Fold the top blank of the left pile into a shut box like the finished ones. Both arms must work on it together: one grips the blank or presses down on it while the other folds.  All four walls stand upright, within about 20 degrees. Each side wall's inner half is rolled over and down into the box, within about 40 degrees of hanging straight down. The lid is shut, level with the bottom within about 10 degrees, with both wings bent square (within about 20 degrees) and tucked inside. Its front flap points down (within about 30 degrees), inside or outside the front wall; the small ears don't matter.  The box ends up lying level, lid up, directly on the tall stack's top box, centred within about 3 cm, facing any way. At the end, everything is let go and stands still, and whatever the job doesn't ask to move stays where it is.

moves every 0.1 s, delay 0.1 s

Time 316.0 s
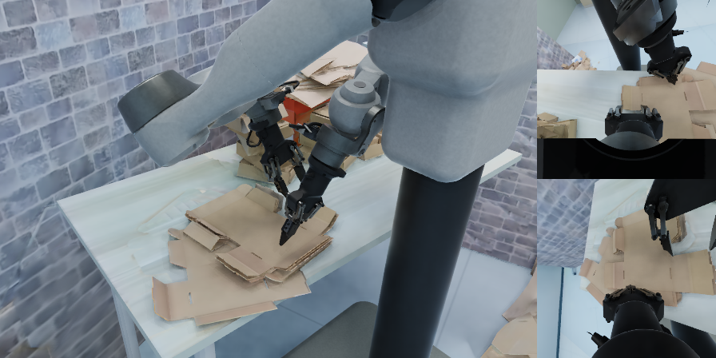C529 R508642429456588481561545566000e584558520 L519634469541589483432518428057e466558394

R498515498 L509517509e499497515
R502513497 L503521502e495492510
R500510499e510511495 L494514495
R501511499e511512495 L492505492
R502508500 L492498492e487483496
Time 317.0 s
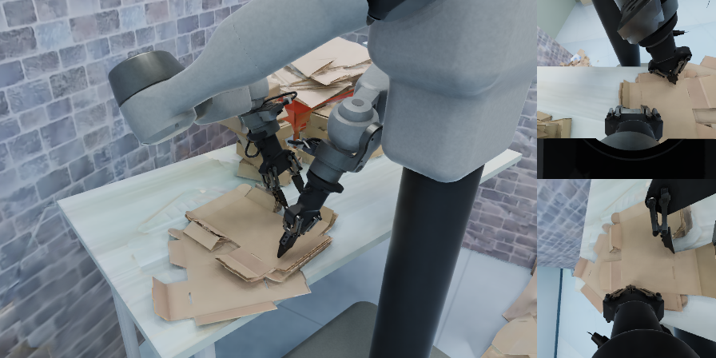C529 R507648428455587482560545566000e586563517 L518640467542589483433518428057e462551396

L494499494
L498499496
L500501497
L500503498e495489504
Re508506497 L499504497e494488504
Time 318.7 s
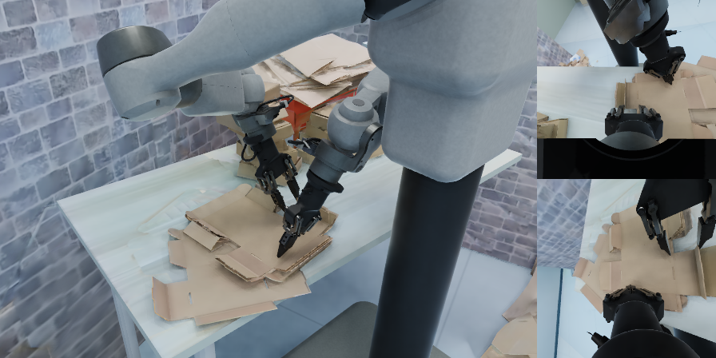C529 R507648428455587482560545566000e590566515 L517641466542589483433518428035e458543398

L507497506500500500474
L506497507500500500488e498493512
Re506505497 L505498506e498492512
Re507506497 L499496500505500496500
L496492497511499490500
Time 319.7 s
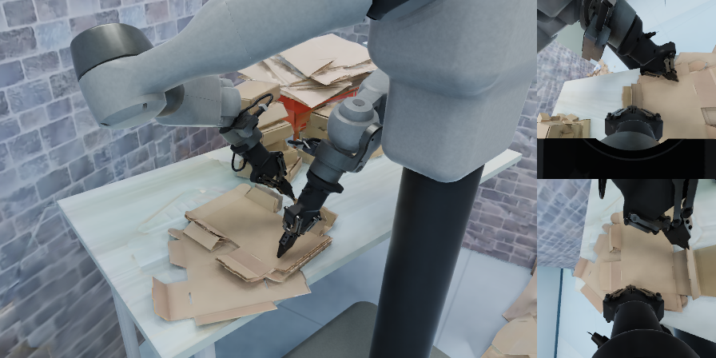C529 R507648428455587482560545566000e592568514 L518636465563578506442552438001e455537383

Re507505497 L491494491513500488500
L490496490512500489500e492469505
L491499492509500491500e497485502
L493500494507500493500
L496500498503499497500
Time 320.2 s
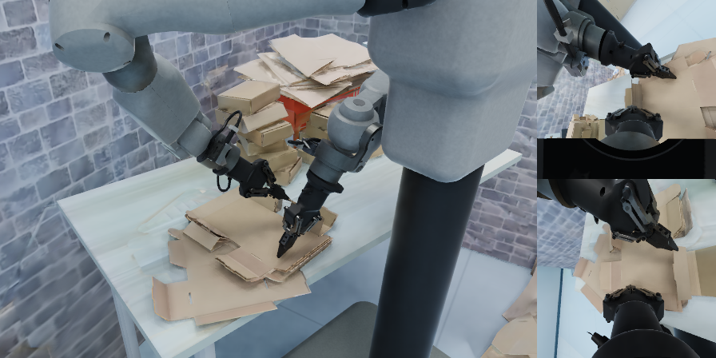C529 R507648428455587482560545566000e593569514 L515634462575563519452572450001e450522385

L497500499503499497500
L497500499505500496500e499495508
Re506504497 L496500498505499495500e498493511
Re506505497 L496500496505500495500
L496500497505500496500
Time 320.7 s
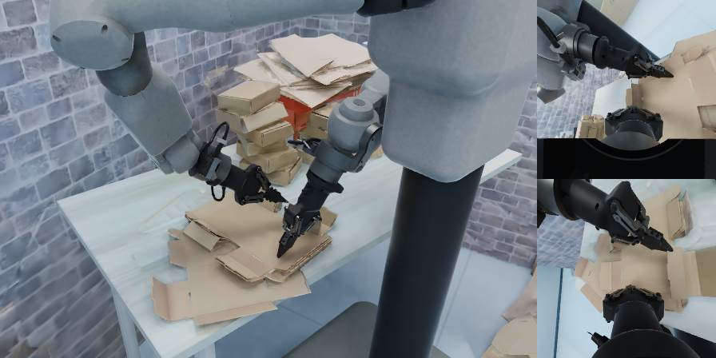C529 R507648428455587481560545566000e594570513 L513634460580554524459580457001e450522386

L498501500503500498500e499498507
Le499496508
hold
hold
hold
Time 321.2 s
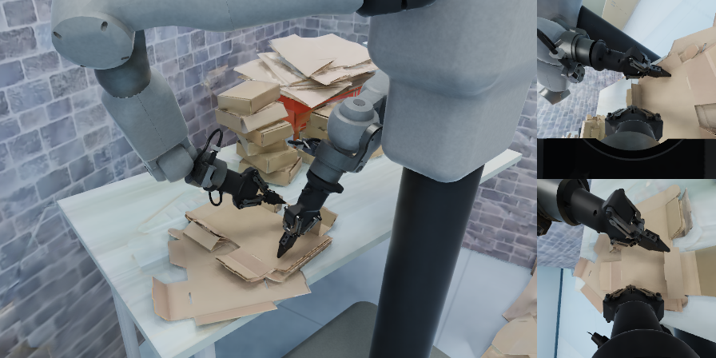C529 R507648428455587481560545566000e594570513 L513634460581552525460582459001e450521387

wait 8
L492504492494500505536
L484508484488499511536
L487508486486500512527
L498508490486501511508e497476525
L503508496487502512500e499476537
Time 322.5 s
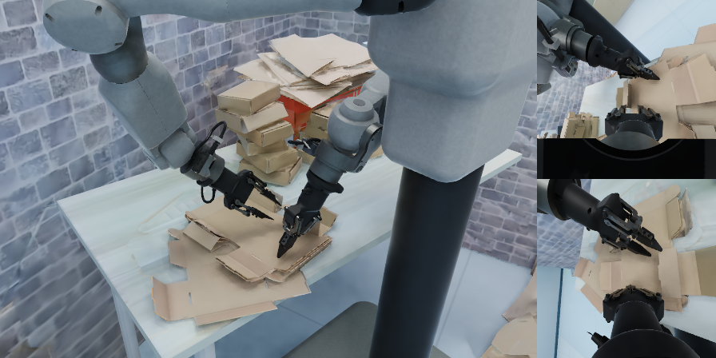C529 R507648428455587481560545566000e594570513 L507639457571569516449565444036e449515390

L504509496486502513500
L506507499486501512500
L508506500486501511500
L508503502487502512500
L509501503487502512500e513486549
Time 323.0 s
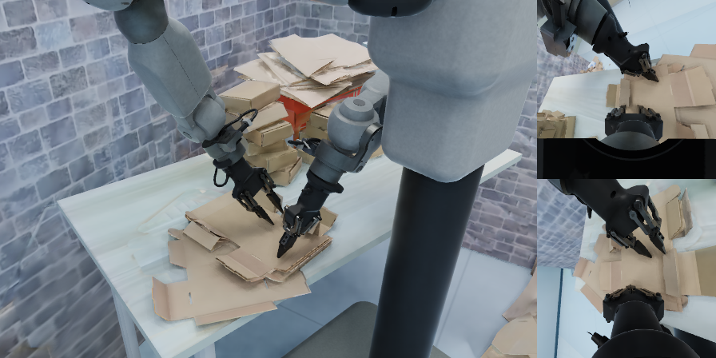C529 R507648428455587481560545566000e594570513 L508643457552585495437534431036e452505410

L505482500486501512500e513474539
L499465494486501512500
L509471508488502511500
L520487517489502510500
L521495519492502507500e518506535
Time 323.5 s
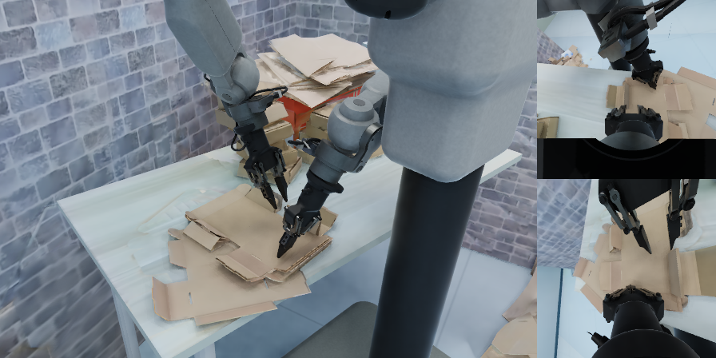C529 R507648428455587481560545566000e594570513 L512633460533590473432502427036e458496428

L508507510496501505500e507517514
L504516503498500502500
L503516499
L501511500499500501500
L500509499e497516496
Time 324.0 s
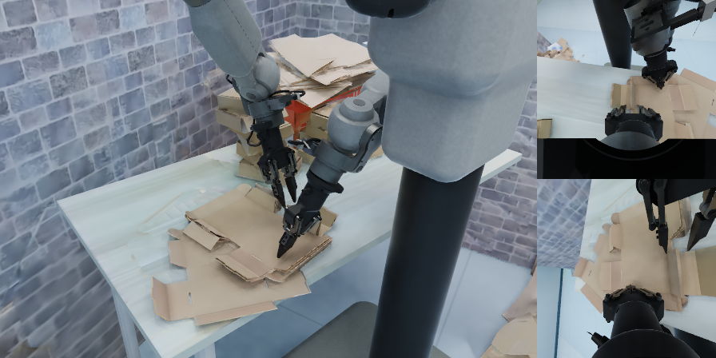C529 R507648428455587481560545566000e594570513 L514638463528591469432495427036e463501437

L500509497e495517493
L501508498
L501506499
L501505499
L501505499e497511494
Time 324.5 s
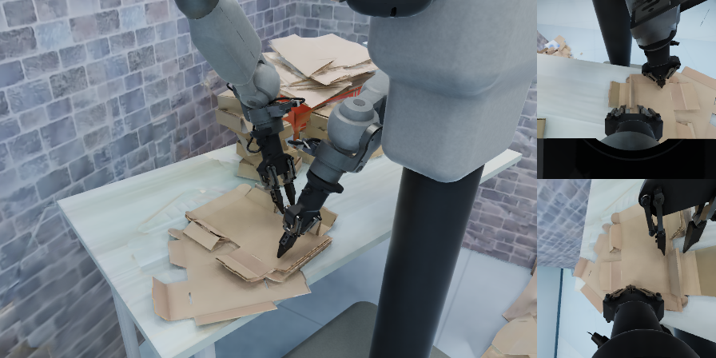C529 R507648428455587481560545566000e594570513 L513641462527591468432495427036e462506436

L500505499e496512493
L501505499
L501503499
L501502499
hold
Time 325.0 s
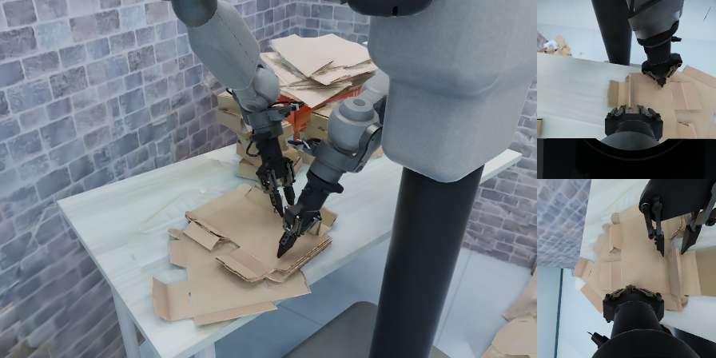C529 R507648428455587481560545566000e594570513 L513643461527591468432494427036e461509434

hold
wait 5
L501500500500500500464
L500500500500500500464
L500500500500500500476
L500500499499500500495
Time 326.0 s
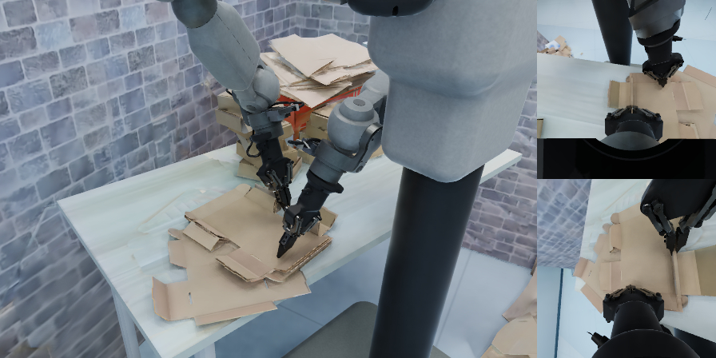C529 R507648428455587481560545566000e594570513 L513643462528591468432495427006e461509434

L499500499499500500495
L500500499500501500495
hold
hold
R500491500499500499500 L500499500
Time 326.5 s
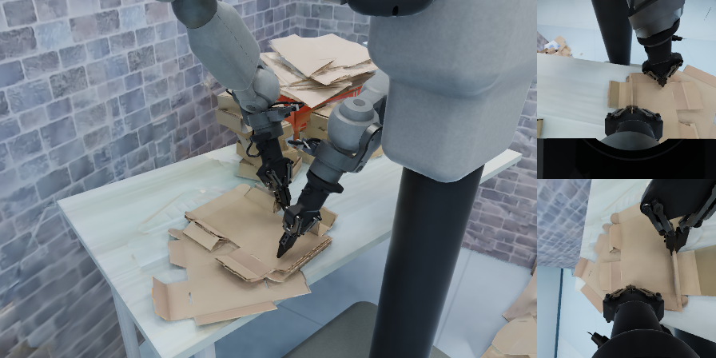C529 R507648428455587481560545566000e595570513 L513643462527591468432495427006e461509434

R500482498
R499483508501500502500 L502495501
R498487516502501505500 L504491503
R501493523503503505500 L498493508
R503495522503502505500 L492497513e498506496
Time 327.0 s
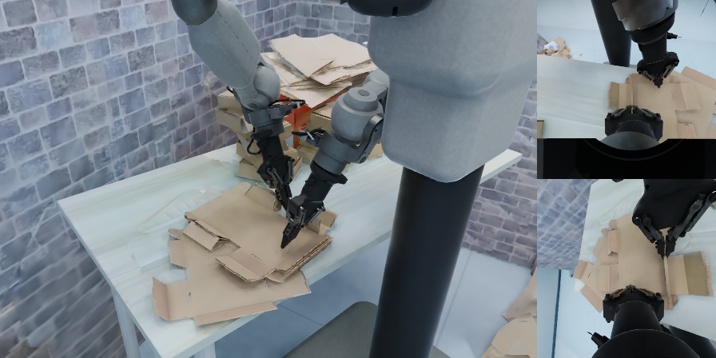C529 R510645434454588485562543566000e597568516 L514641462527590467431495428006e461508434

R502495520503502505500 L487500514e497509495
R501495517502502505500 L490501512
R500494512501501504500 L492500510
R498494507 L495500507
R495498501 L497504503
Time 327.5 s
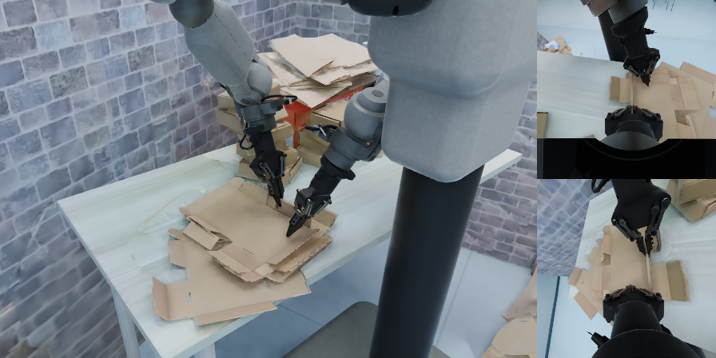C529 R512645442450586490562543566000e603566520 L509641466527591468431495428006e460510433

R494501498 L498506501
R495503498 L498507500e498510495
R496500497 L498504500e498509495
R496499497
R495500497 L500500503
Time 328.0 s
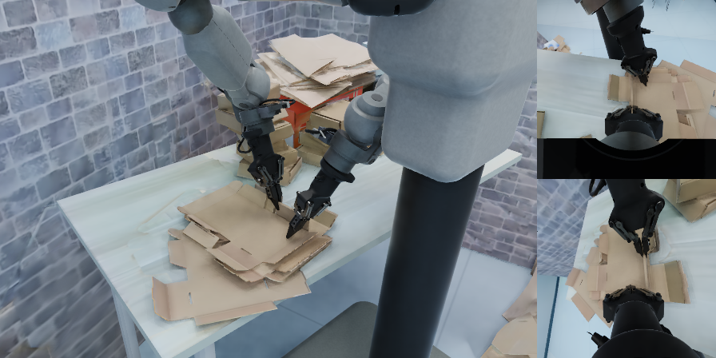C529 R512647443450586490561543566000e604566520 L508643466527591468431495428006e460512432

R495501497 L500500502
R495501497
R496502497
R497501497
R498500497
